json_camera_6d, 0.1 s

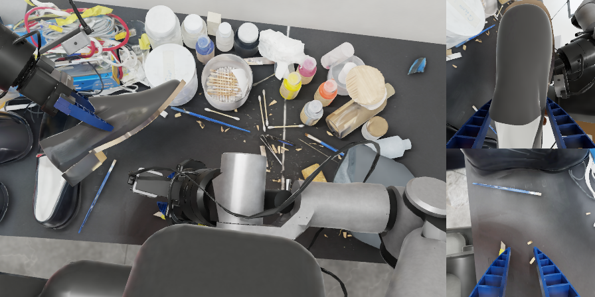R -106 85 1037, -49 4 87, 23 -96 17, 35. L -205 -46 950, 77 52 36, 24 29 -93, 70. Camera 1099, 0 -17 -98
{"right": {"position": [-0.106, 0.085, 1.037], "rotation": [-0.840, -0.289, -0.459, 0.235, -0.957, 0.173], "gripper": 0.035}, "left": {"position": [-0.205, -0.046, 0.950], "rotation": [0.586, -0.805, -0.095, 0.243, 0.287, -0.927], "gripper": 0.070}}

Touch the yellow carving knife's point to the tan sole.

{"right": {"position": [-0.106, 0.085, 1.037], "rotation": [-0.840, -0.288, -0.459, 0.233, -0.957, 0.173], "gripper": 0.034}, "left": {"position": [-0.205, -0.046, 0.949], "rotation": [0.586, -0.805, -0.095, 0.243, 0.287, -0.927], "gripper": 0.029}}
